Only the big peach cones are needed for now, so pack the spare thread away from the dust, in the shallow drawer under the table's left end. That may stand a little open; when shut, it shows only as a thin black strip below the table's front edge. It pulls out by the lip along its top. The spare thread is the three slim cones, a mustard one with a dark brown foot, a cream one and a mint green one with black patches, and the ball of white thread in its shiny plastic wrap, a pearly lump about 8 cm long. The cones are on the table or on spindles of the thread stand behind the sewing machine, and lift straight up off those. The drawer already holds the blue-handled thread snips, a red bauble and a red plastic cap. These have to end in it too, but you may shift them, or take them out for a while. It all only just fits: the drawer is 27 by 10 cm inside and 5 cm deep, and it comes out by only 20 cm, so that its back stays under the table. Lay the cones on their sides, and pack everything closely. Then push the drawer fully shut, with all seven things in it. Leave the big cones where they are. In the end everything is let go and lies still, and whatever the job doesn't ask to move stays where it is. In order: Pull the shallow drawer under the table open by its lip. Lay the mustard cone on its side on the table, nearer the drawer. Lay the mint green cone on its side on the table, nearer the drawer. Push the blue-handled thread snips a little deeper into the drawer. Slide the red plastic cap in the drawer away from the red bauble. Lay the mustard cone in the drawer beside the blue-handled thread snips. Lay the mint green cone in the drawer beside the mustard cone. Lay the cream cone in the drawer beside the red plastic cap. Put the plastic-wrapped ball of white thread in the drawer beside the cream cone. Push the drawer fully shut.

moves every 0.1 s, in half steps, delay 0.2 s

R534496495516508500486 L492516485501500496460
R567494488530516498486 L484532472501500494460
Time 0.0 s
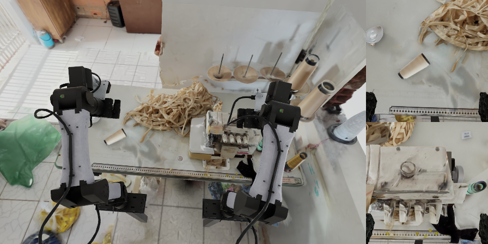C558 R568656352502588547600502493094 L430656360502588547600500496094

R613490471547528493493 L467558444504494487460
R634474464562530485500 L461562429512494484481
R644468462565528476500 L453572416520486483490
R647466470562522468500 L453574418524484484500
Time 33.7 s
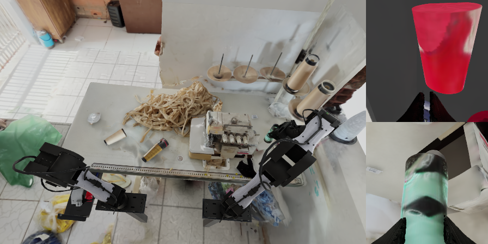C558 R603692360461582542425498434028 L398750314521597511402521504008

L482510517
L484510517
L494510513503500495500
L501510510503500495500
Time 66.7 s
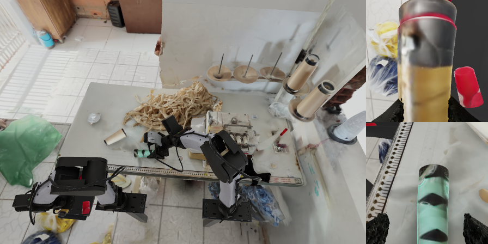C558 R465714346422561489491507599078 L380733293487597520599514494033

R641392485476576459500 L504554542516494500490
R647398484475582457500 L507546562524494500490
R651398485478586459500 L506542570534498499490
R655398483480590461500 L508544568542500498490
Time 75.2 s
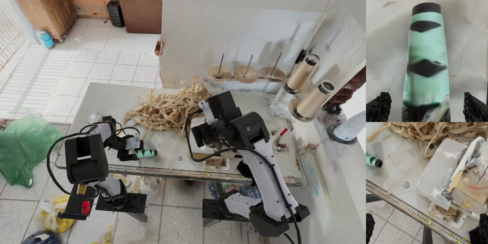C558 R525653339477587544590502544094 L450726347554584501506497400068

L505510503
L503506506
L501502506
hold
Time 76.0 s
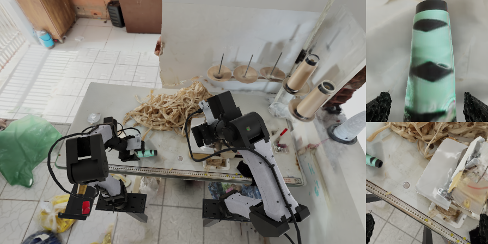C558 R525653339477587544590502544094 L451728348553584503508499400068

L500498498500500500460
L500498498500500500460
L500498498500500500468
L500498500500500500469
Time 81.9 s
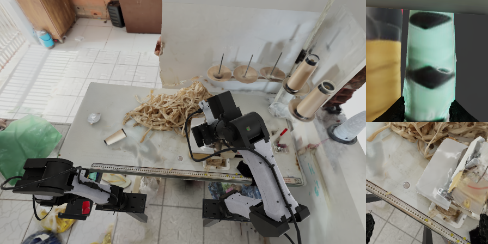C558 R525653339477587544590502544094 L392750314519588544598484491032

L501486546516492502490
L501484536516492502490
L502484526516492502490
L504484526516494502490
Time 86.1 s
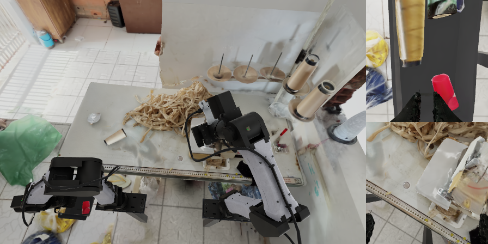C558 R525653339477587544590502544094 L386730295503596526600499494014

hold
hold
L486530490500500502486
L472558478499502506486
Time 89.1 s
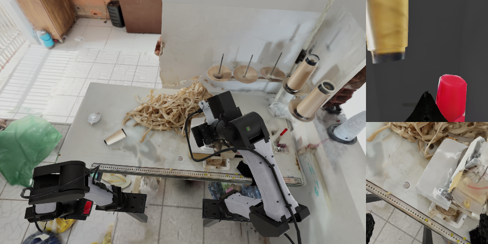C558 R525653339477587544590502544094 L387741291499597525600503494000

L532364554509512521540
L532368568513516530529
L539388601519534519522
L541406627523548505508
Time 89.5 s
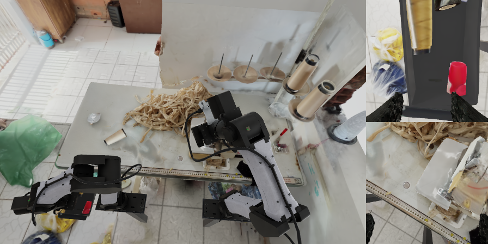C558 R525653339477587544590502544094 L386719295482595524597522486059

L545440653523562476500
L549464663520568457500
L551478666514566447500
L553486664510564444500
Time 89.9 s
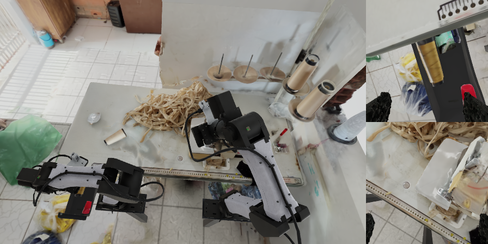C558 R525653339477587544590502544094 L392707317491593537585526455067

L555482662506558448500
L552474660505554453500
L545480639502542457500
L541486613498534462500
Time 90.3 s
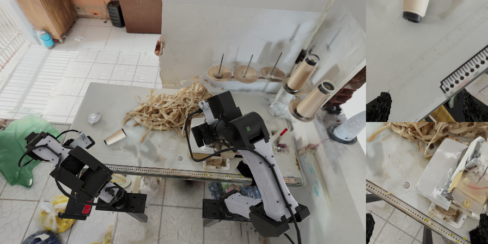C558 R525653339477587544590502544094 L397707344527590534566509425067

L534488564498518470500
L529488530497508478500
L527488506495502482500
L523490505496502484500
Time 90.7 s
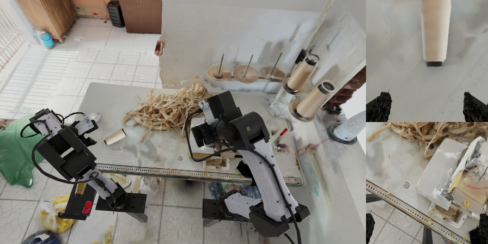C558 R525653339477587544590502544094 L399707358539587530555504417067

L519490505498502486500
L517490508498502486500
L515494506498502488500
L513498504499502490500
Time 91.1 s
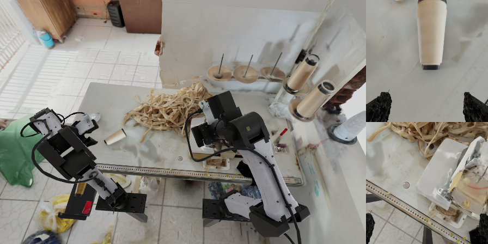C558 R525653339477587544590502544094 L401706358542586529555501417067

L508500501
hold
hold
hold
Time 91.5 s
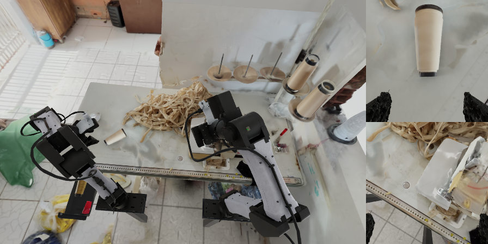C558 R525653339477587544590502544094 L403706358546584528555498416067

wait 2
L511530517503498504500
L525558533503496506500
L538584541503496506500
L539592543505494505500
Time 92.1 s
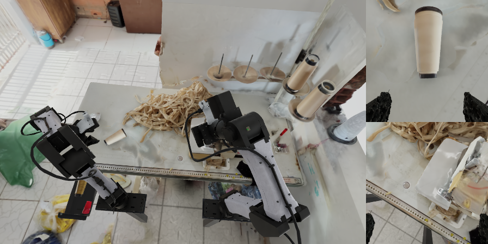C558 R525653339477587544590502544094 L404707359547584527553498416067

L527584543507490505500
L518578540507490505500
L515568534505490505500
L514558526505492503500
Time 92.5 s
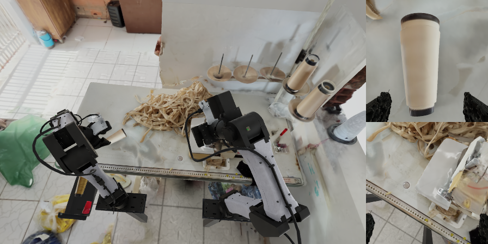C558 R525653339477587544590502544094 L413719363548584525551496414067

L505540519505492503500
L498526512505492503500
L494516511505492503500
L495514507505494503500
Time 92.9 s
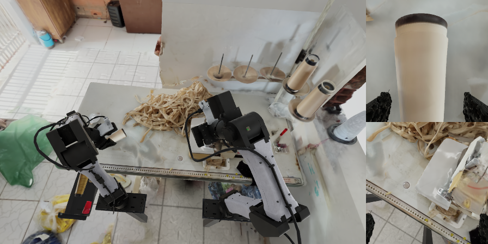C558 R525653339477587544590502544094 L416726366547584525552496415067

L497514505502494502500
L498514502502494502500
L498510502
L497506505
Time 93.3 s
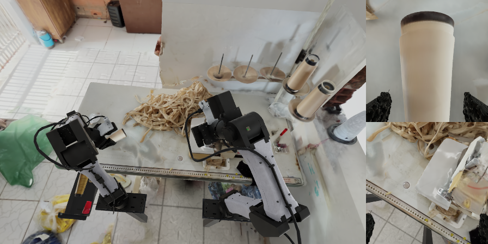C558 R525653339477587544590502544094 L416727366546585526553497415067

L497500505
L496498503
hold
hold
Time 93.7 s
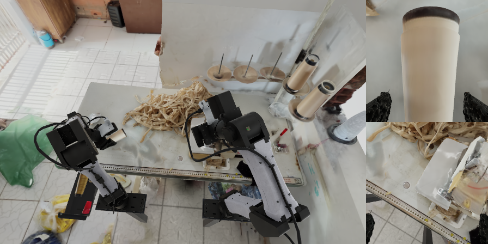C558 R525653339477587544590502544094 L415728367545585528555498416067

hold
L500498498500500500460
L502498498500500500460
L500498498500500500460
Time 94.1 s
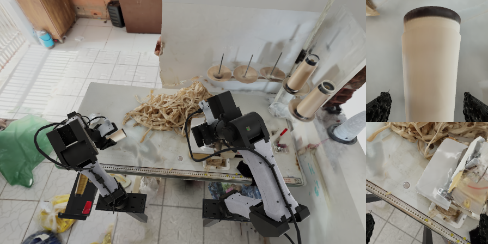C558 R525653339477587544590502544094 L415728367545585528555498416050

L500498498500500500468
L500498500500500500468
L502498500500502500468
L503462493498500500490
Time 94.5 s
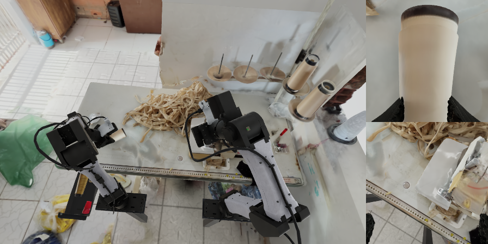C558 R525653339477587544590502544094 L415728367545585528555498416033

L502426488496500499490
L488398461499490506490
L471380440504482516490
L452406394506470525490
L444448355502460530490
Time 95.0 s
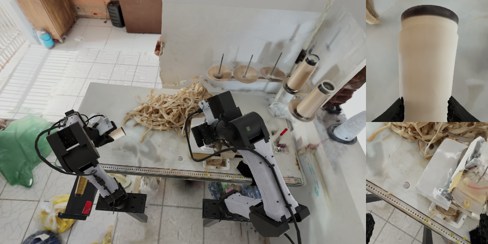C558 R525653339477587544590502544094 L415720365544585530556500417033

L446488326495452533490
L446500326492450538490
L441494335491446546490
L437492338489440550490
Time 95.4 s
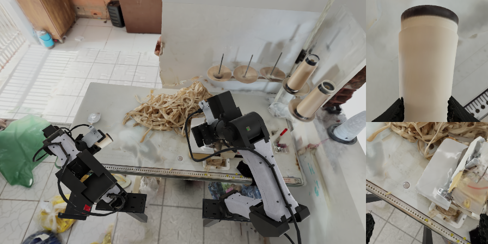C558 R525653339477587544590502544094 L406709344521587544575515435033

L441510339486442539490
L444528343481442523490
L461560372478460489490
L473580403481478466490
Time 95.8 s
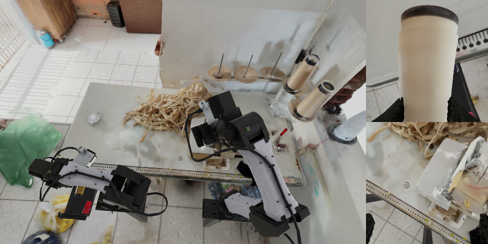C558 R525653339477587544590502544094 L395708317483588544588534468033

L481592430484492450490
L479588440486496449490
L468562448487498466490
L459542454489500477490
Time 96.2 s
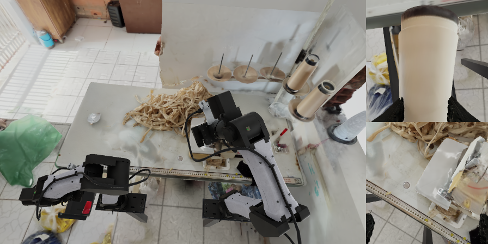C558 R525653339477587544590502544094 L394722303500593537598507483033

L464522465490502489490
L474508474491504497490
L481498481490504503490
L485496482492504503490
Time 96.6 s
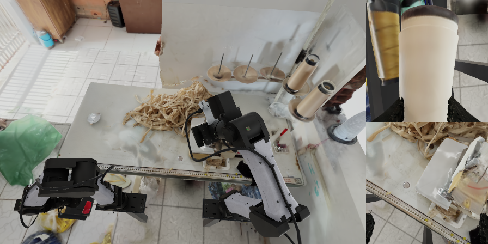C558 R525653339477587544590502544094 L392730299514592536598490485033

L485496484492504503490
L485496484492504503490
L488498486494504503490
L497500490
